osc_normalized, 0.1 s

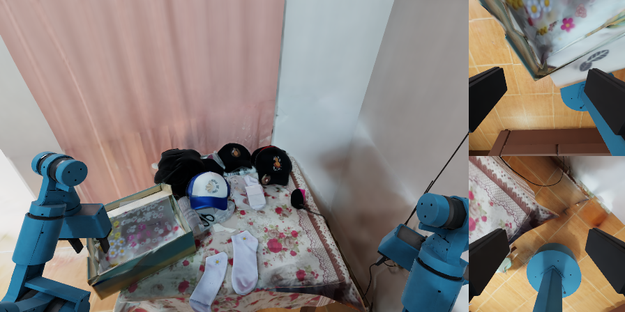R 388 -421 218, 26 0 -97, -66 -73 -17, 72. L 460 427 223, -2 1 -100, 1 -100 -1, 72. Base. Camera 55 -1 803, 84 1 -54, 0 -100 -1

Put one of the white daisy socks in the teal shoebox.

[0.000, 0.000, 0.000, 0.000, 0.000, 0.000, -1.00, 0.000, 0.000, 0.000, 0.000, 0.000, 0.000, -1.00, 0.030, -0.008, -0.004]
